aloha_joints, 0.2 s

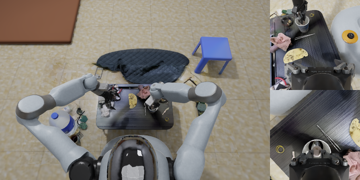R joints 35 65 -108 91 16 -5 -46, 454 -133 329, 0 1 -100, 65 76 1, 20. L joints 137 43 -77 -93 -50 3 53, 438 128 447, -12 -49 -86, -97 25 0, 96. Camera -16 -11 1585, 44 1 -90, 1 -100 -1
[2.388, 0.748, -1.348, -1.622, -0.872, 0.053, 0.924, 0.94, 0.608, 1.128, -1.876, 1.592, 0.279, -0.087, -0.800, 0.19]

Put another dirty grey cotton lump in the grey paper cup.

[2.388, 0.748, -1.348, -1.622, -0.872, 0.053, 0.924, 0.95, 0.565, 1.134, -1.871, 1.569, 0.253, -0.097, -0.794, 0.35]
